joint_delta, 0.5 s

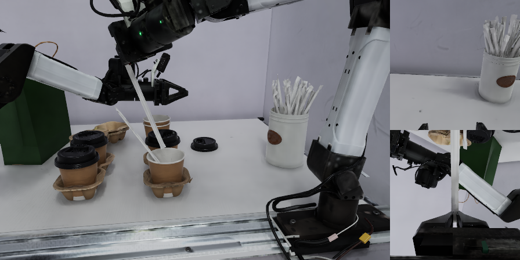R joints 83 80 68 -10 48 3, 177 -18 324, 81 52 -26, -57 78 -23, 4. L joints -43 150 124 23 42 1, 427 -158 194, 7 -100 -5, -100 -8 1, 36. Camera -395 -84 339, 94 -13 -31, -13 -99 0

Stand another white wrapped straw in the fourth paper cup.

R501529452548504487497 L500500500500500500499
